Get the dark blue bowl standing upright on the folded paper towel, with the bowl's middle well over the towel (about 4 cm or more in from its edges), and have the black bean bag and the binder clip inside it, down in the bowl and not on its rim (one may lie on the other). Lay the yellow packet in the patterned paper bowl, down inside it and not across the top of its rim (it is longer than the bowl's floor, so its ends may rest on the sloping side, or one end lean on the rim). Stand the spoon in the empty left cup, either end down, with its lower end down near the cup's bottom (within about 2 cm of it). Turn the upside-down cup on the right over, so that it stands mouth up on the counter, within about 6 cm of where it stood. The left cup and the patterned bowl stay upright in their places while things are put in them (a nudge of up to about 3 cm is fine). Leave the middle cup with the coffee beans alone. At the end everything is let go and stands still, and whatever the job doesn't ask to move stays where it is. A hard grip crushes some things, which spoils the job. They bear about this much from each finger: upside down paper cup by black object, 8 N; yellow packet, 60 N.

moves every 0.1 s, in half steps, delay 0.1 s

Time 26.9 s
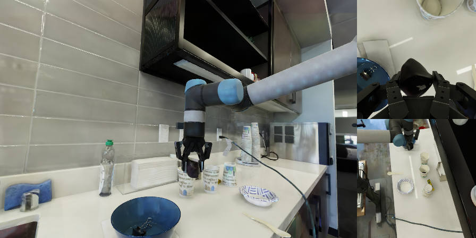C496 R510539367501600499594499534049

R361526334502476502490
R377548352500476502490
R403580385500480502490
R427606412500482502490
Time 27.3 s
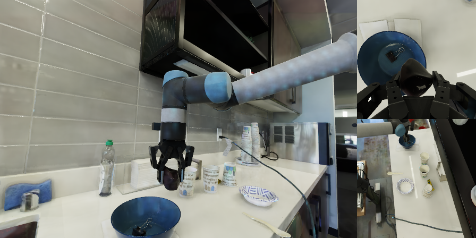C496 R494544348501600500590499544049

R451622444500486502490
R470630467502490502490
R484618482502494500490
R491602491
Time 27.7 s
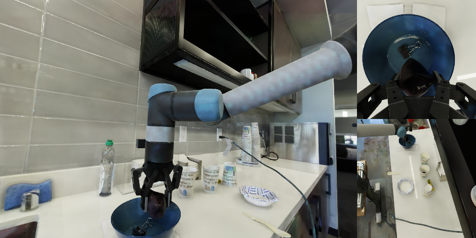C496 R489559342501600500587500549049

R495572495
R498548496
R498528498500500502520
R498516498500500502520
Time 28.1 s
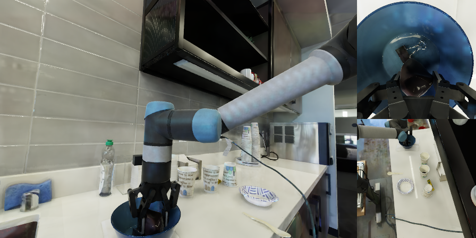C496 R489567341501600500587499549049

R498506500500500502520
R498502500500500502520
R498500500500500502520
R498498500500500502509
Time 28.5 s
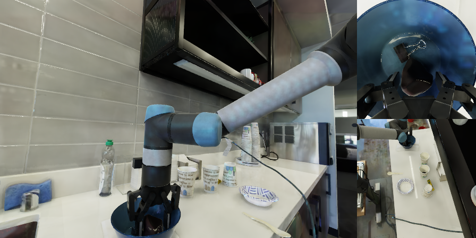C496 R489569341501600500587499549069

hold
hold
hold
hold
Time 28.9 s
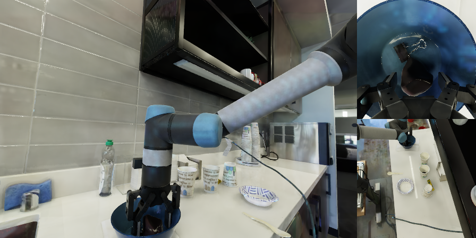C496 R488568341500600500587500549069

hold
R500486500
R500476500
R500448500
R500422502502500500500
R515400504504500503500
R529384508509500505500
